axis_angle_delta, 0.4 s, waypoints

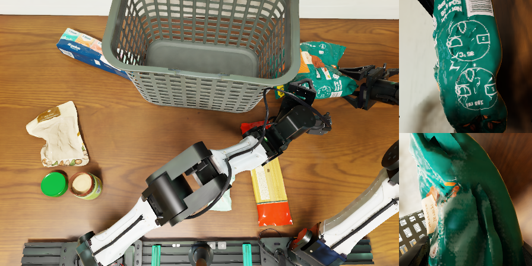R 455 -415 97, 56 59 -58, -58 -22 -79, 67. L 403 -283 105, 79 -54 -29, -36 -1 -93, 107. Camera 61 29 788, 33 -4 -94, -2 -100 3

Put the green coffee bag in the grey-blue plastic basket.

right position: 0.1 0.0 0.1; rotation: -0.57 -0.79 0.22 0.2; gripper: 3.0
left position: 6.4 -4.1 -2.2; rotation: -0.09 0.80 0.60 4.6; gripper: 10.8
